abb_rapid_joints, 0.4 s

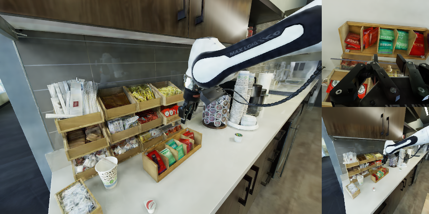R joints 6 3 0 -108 -4 127 -5, 640 60 241, 25 -1 -97, -20 98 -7, 44. Camera 242 452 493, 80 -50 -32, -54 -84 -4
MoveAbsJ [6.2,3.0,0.1,-108.2,-3.5,126.9,-4.9], vmax, fine, tool0;
g_MoveTo 44.1;

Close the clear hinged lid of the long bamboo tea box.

MoveAbsJ [6.3,11.0,0.5,-98.8,-2.2,127.3,-3.6], vmax, fine, tool0;
g_MoveTo 43.9;
